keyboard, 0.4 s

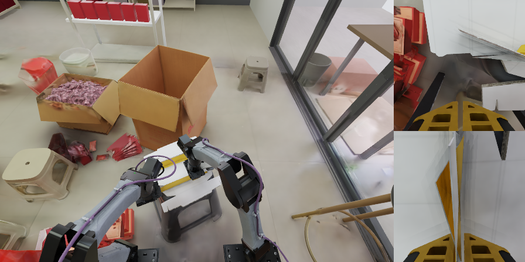R -1 816 393, -3 100 -1, 41 0 -91, 3. L -184 775 275, -8 98 16, 93 1 37, 0. Camera 1345, 1 77 63, 100 -2 0

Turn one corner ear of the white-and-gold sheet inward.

R> x3
